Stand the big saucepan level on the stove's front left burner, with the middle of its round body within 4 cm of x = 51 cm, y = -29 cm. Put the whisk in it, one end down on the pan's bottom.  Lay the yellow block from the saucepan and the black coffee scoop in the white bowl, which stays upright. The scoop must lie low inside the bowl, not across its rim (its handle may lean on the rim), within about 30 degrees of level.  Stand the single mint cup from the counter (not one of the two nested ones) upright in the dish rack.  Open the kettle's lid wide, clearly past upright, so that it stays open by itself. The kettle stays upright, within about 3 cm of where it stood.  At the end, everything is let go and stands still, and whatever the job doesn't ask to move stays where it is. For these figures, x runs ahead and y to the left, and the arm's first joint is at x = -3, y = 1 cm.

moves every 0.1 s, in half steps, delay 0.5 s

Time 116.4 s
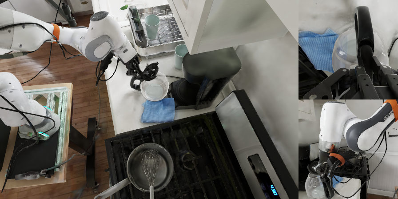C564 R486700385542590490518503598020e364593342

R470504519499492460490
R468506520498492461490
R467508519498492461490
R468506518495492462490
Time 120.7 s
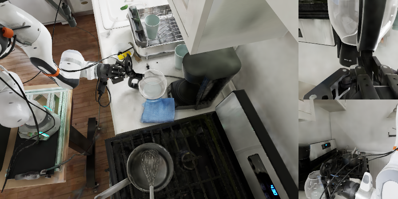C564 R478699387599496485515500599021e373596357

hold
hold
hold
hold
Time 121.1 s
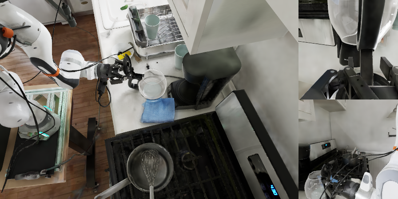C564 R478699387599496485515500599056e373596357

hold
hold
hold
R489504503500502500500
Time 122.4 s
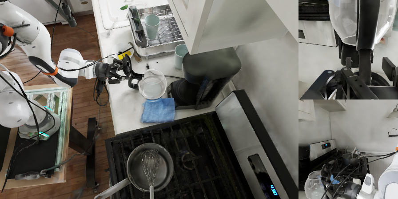C564 R474701388598499482518499598055e371595357

R464490501499502516500
R468494502500502514500
R474494500500500512500
R478496501499500509500
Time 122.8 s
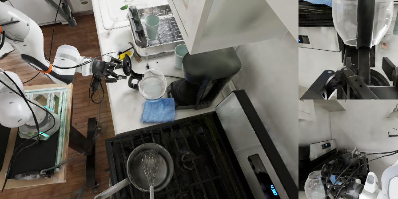C564 R471700388598506479521498598055e365594354

R481500500497500508500
R484502499499500506500
R484502499499500506500
R487500502
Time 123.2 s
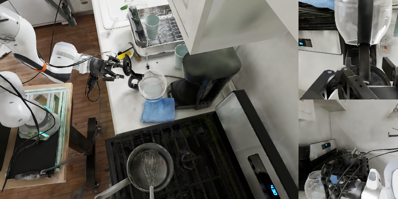C564 R469699389597511478522498598055e360593352

R491498499
R497498498
R500500496
R502502497
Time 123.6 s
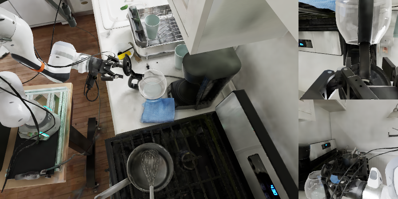C564 R467699389597513478522499598055e358593351

R503502499
hold
hold
hold
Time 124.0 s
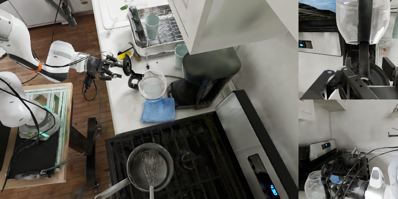C564 R466698389597514479522500598055e356593350

hold
hold
hold
hold
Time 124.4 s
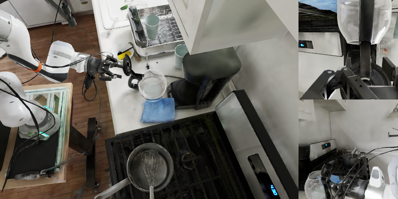C564 R466699388597514478522500598055e356593350

hold
hold
hold
hold
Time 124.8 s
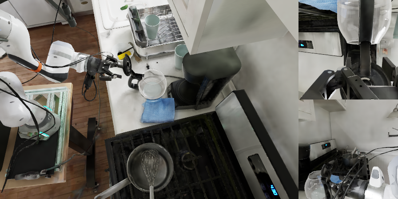C564 R466699388597514478522500598055e356593350

hold
hold
hold
hold
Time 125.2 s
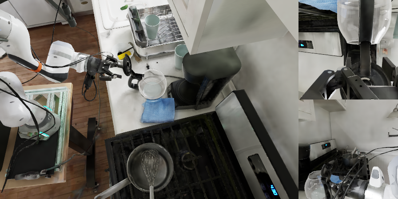C564 R466699388597514478522500598055e356593350

hold
hold
hold
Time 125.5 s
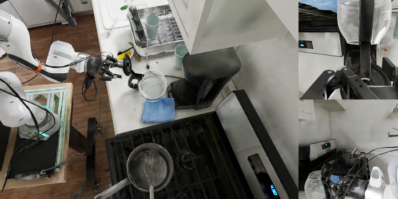C564 R466699388597514478522500598055e356593350

hold
hold
hold
hold
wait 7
done
